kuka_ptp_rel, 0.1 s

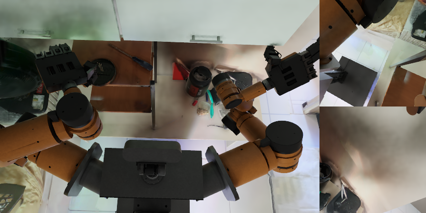R joints 151 -92 57 105 -107 -101 -124, 427 -520 750, 92 1 -38, 0 100 1, 150, tips -94 -46 167, -184 -207 115, -160 -231 111, -38 -91 43, -19 -109 35. L joints 96 -96 -133 -75 81 -100 106, 264 315 734, -1 6 -100, 39 92 5, 128, tips -97 55 163, -163 190 134, -137 212 133, -37 91 42, -19 109 35. Camera -149 -13 1515, 36 -1 -93, 3 -100 2

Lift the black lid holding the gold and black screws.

L: PTP_REL {A1 -0.26, A2 3.75, A3 -3.11, A4 -2.92, A5 1.61, A6 3.69, A7 0.63}
L: GRIP(127.5)
